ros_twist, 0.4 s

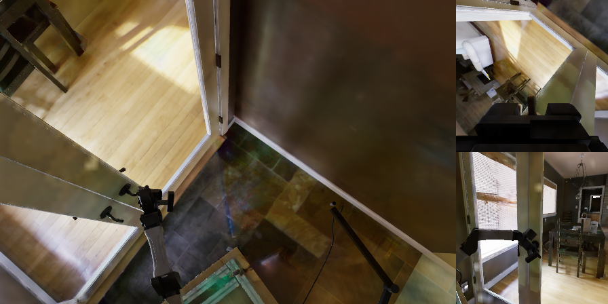R 482 442 147, 49 47 -73, -78 -13 -61, 13. Camera 400 -12 1663, 25 9 -96, 35 -94 1

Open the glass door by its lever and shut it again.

twist: {linear: {x: -0.011, y: -0.091, z: 0.001}, angular: {x: 0.03, y: -0.05, z: 0.15}}
gripper: {position: 0.000}
